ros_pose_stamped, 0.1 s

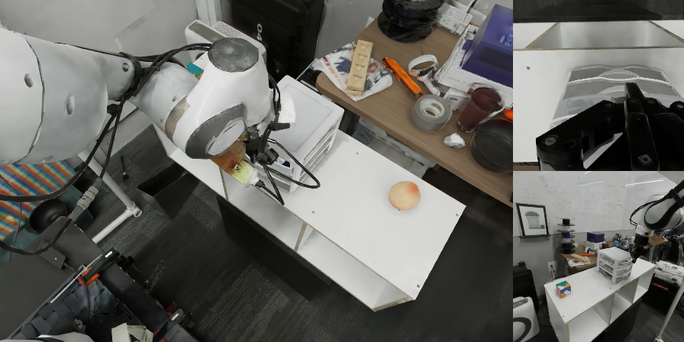R 575 -6 166, 10 0 -99, -2 100 0, 1. Camera 295 -266 848, 34 31 -89, 66 -75 -1
pose: {position: {x: 0.5745, y: -0.0061, z: 0.1657}, orientation: {x: -0.009, y: 0.999, z: 0.001, w: 0.050}}
gripper: {position: 0.0005}

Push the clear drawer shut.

pose: {position: {x: 0.5858, y: -0.0047, z: 0.1573}, orientation: {x: -0.010, y: 0.999, z: -0.001, w: 0.040}}
gripper: {position: 0.0004}
